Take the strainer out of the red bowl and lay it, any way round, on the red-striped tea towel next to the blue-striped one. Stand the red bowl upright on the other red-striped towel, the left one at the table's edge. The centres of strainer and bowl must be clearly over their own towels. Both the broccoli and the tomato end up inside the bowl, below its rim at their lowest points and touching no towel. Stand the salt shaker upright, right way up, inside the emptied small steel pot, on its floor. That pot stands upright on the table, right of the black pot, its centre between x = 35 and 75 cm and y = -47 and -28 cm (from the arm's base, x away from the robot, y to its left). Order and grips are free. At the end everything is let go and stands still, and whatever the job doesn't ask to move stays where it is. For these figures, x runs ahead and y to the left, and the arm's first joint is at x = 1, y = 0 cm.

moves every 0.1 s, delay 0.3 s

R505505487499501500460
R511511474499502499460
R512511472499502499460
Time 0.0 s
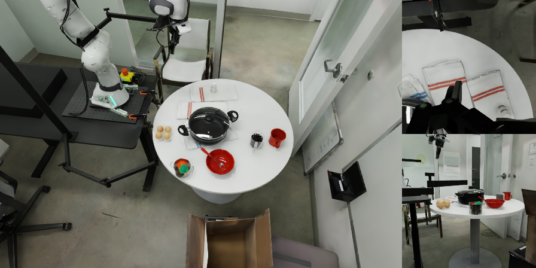C555 R465693528481597516526490596084e364590501

R514515465499502499470
R515516461498502499479
R517518456497502498489
R513514466
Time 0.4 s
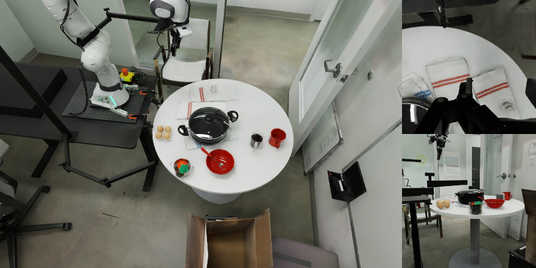C555 R467695523482597516528490595057e365590501

R513514466498501499500
R514515464498501498500
R517516458498501498500
R513513467
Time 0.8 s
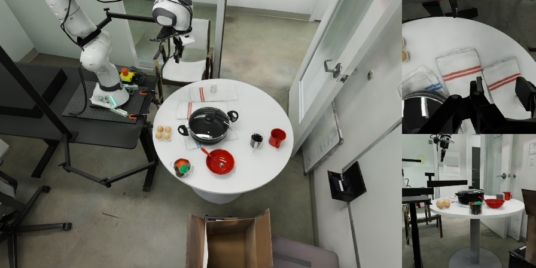C555 R471699512484598515531491595040e370589500

R514514465498501499500
R516514463497501499500
R519515458497502498500
R516511467
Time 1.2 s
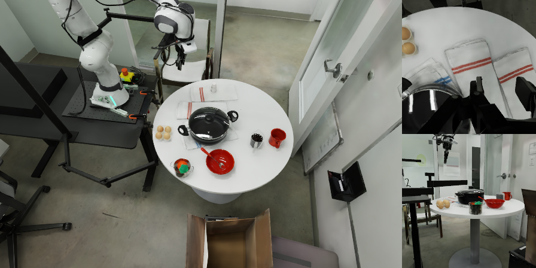C555 R475703502486598514533491594040e374589499

R518511465
R519512463498501499500
R522514457497501499500
R518511466
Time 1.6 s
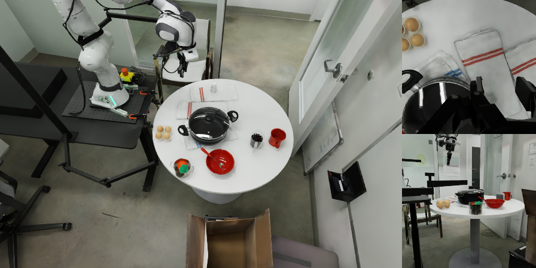C555 R478707494488598513536493593040e378589497

R518512464498501500500
R520513462498501499500
R522515457498502499500
R517512465
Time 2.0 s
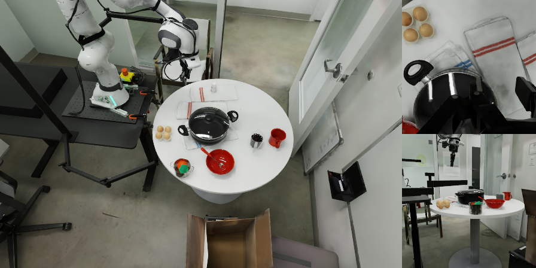C555 R482711483489599511538494592040e384590495

R518513464498501500500
R520514461497501499500
R522515456497501499500
R517512465
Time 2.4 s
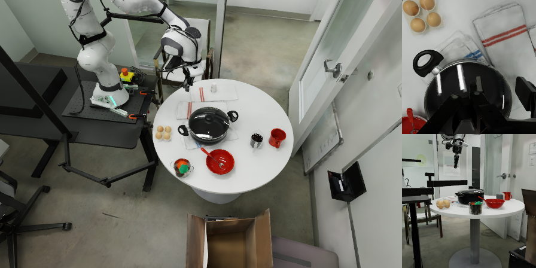C555 R486715473491599511541494591040e391591492

R518513463498501500500
R519514461497501499500
R521516456497501499500
R517513464
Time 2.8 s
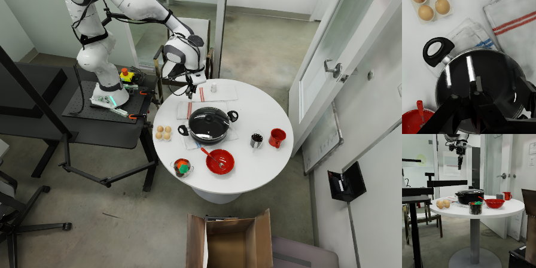C555 R490719463492599509543495590040e397593490

R518514462498500500500
R519515460497501499500
R522516455497501499500
R517513464
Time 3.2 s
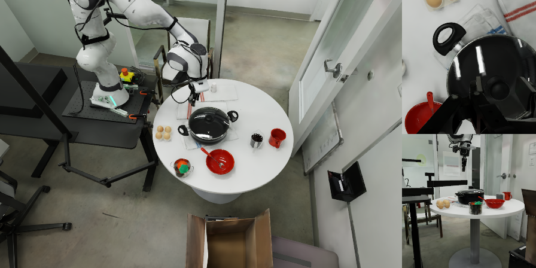C555 R494722455494599508545496589040e402595487

R518514462498501500500
R519515461498501499500
R522516456498502499500
R517514465
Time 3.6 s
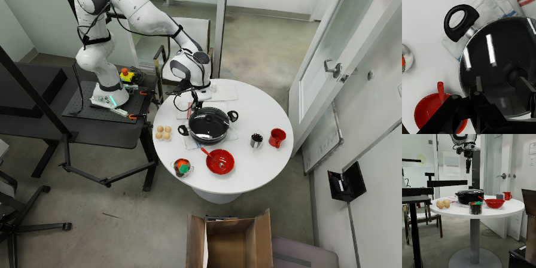C555 R498727444495600506548497588040e409599483

R518515463498501499500
R520516461498501499500
R523517457498502498500
R519514465
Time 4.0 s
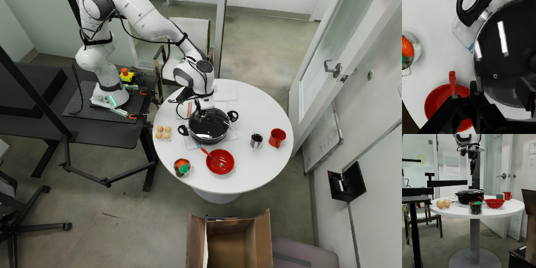C555 R502731433496600504550498587040e415603479

R519515464
R520516464499501499500
R521515463499502498500
R519514466
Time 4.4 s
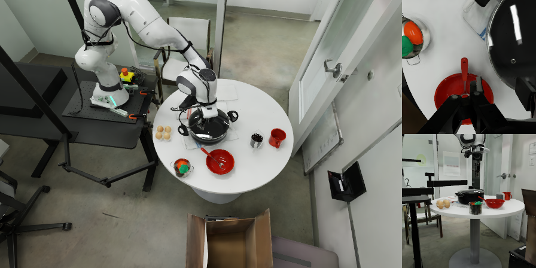C555 R506734424497600502552499586040e419607475

R517513470
R516511475500501499500
R514509479
R512508483
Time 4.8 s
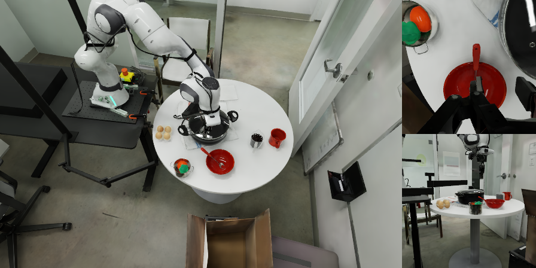C555 R510738414498600501554501584040e424613471

R510507486501501499500
R509506487
R507505488
R507504488
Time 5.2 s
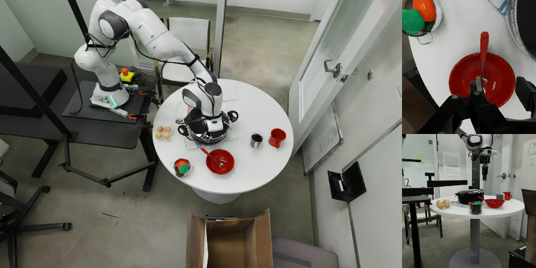C555 R513741409499600499555501584040e427617468

R506504489
R505503492
R504503495
R503502497
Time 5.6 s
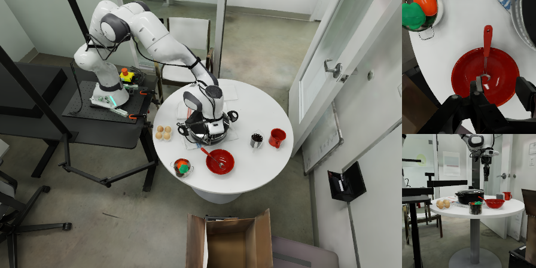C555 R514742406500600499555501583040e428619467

R502501498
R502501498
R501501498
R501501498
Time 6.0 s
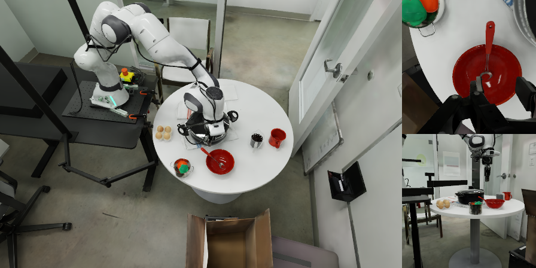C555 R515742404500600499555501583040e429620466

R500501498
hold
hold
hold
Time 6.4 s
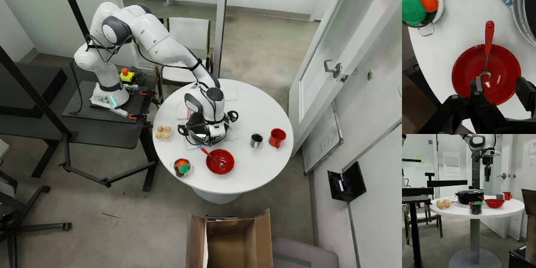C555 R515742404500600500555500583040e430620466

hold
hold
R496514503502500504500
R493529505504499507500
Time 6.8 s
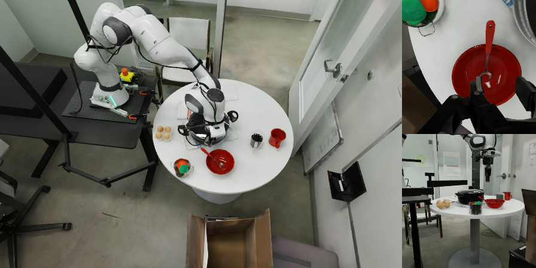C555 R515743404499600501555500584040e430621466

R495528504504499507500
R495536503504499508500
R495540504505499509500
R494544504506499511500
R495545503507498511500
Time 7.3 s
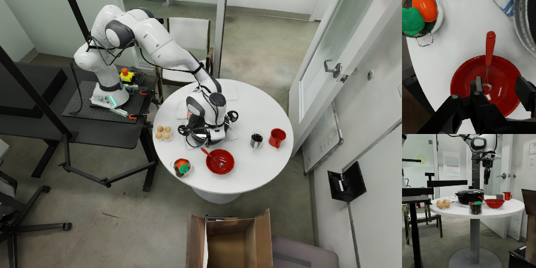C555 R513747406494600504555500584040e432624465

R497542502506498510500
R499537500505499508500
R500530500503499505500
R501524500
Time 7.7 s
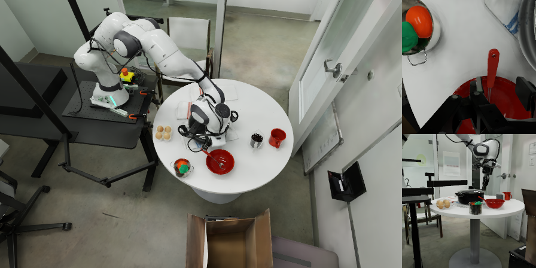C555 R509759408483598510554500584040e436633462

R501518500
R502511501
R501508501
R500507502
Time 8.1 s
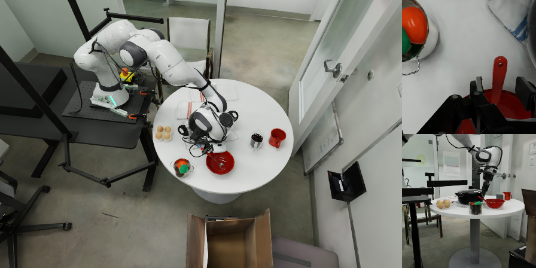C555 R508770409476596514552501585040e440643460

R499508502
R498509502
R497510503
R498509503
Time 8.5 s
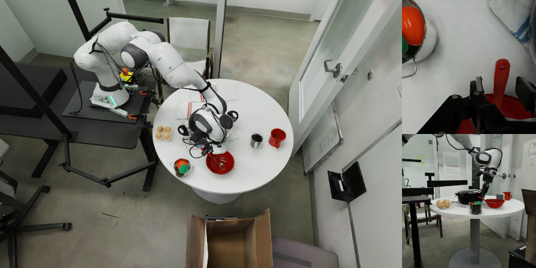C555 R507773409475596515552501585040e441644459

R499507502
R500505502
R500503502
R500503502
